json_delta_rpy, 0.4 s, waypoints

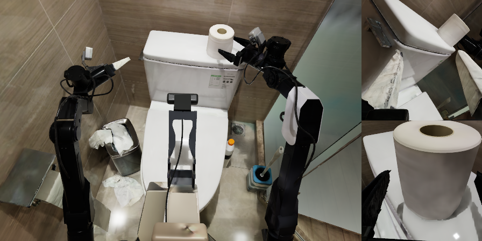R 559 -171 327, 67 74 -4, 74 -67 -1, 94. L 500 222 290, 64 -76 10, -61 -42 68, 59. Camera -140 6 864, 55 0 -83, 2 -100 1

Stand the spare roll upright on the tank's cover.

{"right": {"position": {"x": -24.7, "y": -32.0, "z": 10.6}, "rotation": {"roll": 0.0, "pitch": -0.8, "yaw": -1.4}, "grip": 1.00}, "left": {"position": {"x": 0.0, "y": -0.1, "z": 0.1}, "rotation": {"roll": 0.0, "pitch": -0.1, "yaw": 0.0}, "grip": 0.61}}
